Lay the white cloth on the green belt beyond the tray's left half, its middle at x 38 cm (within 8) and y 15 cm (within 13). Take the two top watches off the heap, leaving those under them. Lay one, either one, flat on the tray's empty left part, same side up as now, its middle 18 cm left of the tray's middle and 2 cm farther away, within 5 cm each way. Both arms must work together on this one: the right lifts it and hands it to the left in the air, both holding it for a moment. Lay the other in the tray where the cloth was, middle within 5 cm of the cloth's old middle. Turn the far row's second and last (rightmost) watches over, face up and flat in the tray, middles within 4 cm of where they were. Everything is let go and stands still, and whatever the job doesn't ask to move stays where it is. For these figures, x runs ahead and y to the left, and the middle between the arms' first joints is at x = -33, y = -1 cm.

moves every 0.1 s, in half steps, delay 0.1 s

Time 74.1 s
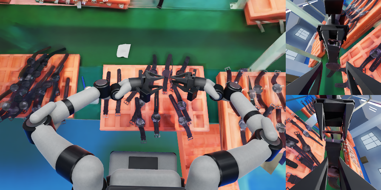C572 R532739346404515522502420560019e599692272 L527735341597517515496579439045e420693285

R502506501 L525498495
R500504500 L521500495
R499504502 L519500494
L517500493
L514500494
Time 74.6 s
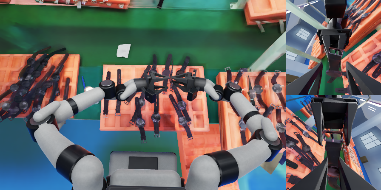C572 R533739346404514522503420561019e599692272 L531735340597516516497579438045e422694286

L514500494
L515500496
L513500496
L509502496498500499494
L504502496498500499494
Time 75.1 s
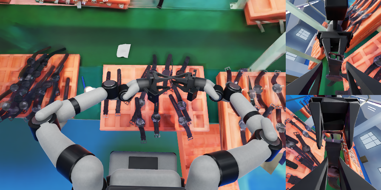C572 R533739346404514523503421561019e599692272 L533735340597516516497579438044e423695287

L502502496500500500488
L502502496500500500488
L502502496500500500488
L504500497500500500488
L503500499500500500488
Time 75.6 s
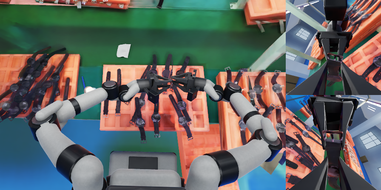C572 R533739347404513523503421561019e599692272 L533735340597516516497578438021e423695287

L501500498500500500489
L501498498500500500489
L501498498500500500494
L501500498500500500494
L501500498500502500494
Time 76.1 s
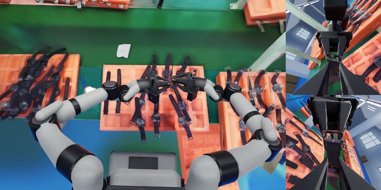C572 R533739347404513523503421561019e599692272 L534735340597516516497578438019e423695287

L500500500500502500504
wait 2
R500502500500500500522
R500502500500500500522
R500500500500500500516
hold
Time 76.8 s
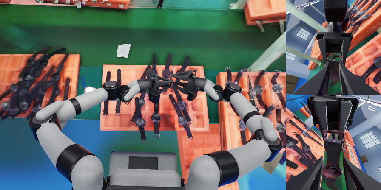C572 R533739347404513523503421561039e599692272 L534735339598516516497578438018e423695287

hold
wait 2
R512500499
R524498496
R547498492500500496500
R561496490502498492500
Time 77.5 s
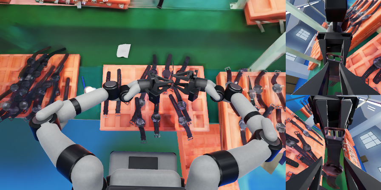C572 R535740346403513522503421561039e599691271 L534735339598516515497578438018e424695287

R569496488508498479500 L504506502504502506500
R562490488514498471500 L510512503506504510500
R558486487515496465500 L518522509513508520500
R556482490518496464500 L525526513518512527500
R559484489519496462540 L528528516521514530500
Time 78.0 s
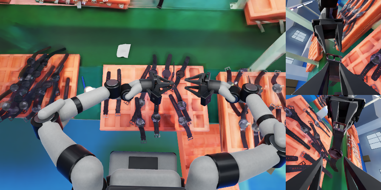C572 R550740341409534521482418554039e603683266 L537739339596526510484581444018e426694289

R557486488518496464540 L528528516521514529500
R557486488516496463527 L528528516523514530500
R557484488516498463507 L528528516522514531500
R558482487518498464500 L528526516521512530500
R559484485518496464500 L529530514521512530500
